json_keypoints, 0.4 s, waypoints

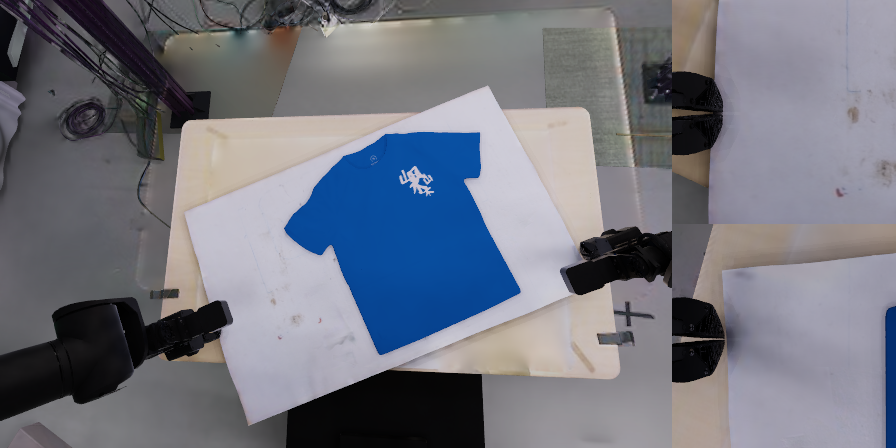R 412 -426 21, 14 -3 -99, 92 38 12, 0. L 241 369 19, 6 -9 -99, -92 -39 -2, 0. Camera 297 -3 881, 20 12 -97, 2 -99 -12
{"right": {"points": [395.2, -422.8, 140.1, 402.7, -429.6, 20.1, 421.1, -422.0, 22.5]}, "left": {"points": [233.3, 378.9, 138.7, 231.6, 364.7, 19.2, 250.0, 372.6, 19.6]}}

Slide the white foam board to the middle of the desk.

{"right": {"points": [324.0, -384.5, 140.4, 318.2, -378.3, 20.3, 337.9, -375.0, 21.2]}, "left": {"points": [340.7, 425.5, 139.5, 341.0, 415.3, 19.5, 361.1, 418.9, 21.0]}}
